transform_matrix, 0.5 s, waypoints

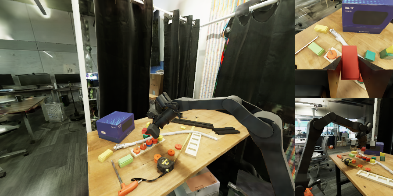R 515 84 107, 58 42 -69, 58 -82 -1, 27. Camera 97 392 429, 78 -58 -25, -60 -80 -3
matrix: 0.573 0.576 0.583 0.515 0.393 -0.817 0.422 0.084 0.719 -0.013 -0.695 0.107; gripper: 0.027

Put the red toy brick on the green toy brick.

matrix: 0.446 0.773 0.451 0.418 0.526 -0.634 0.567 0.192 0.724 -0.016 -0.689 0.096; gripper: 0.000
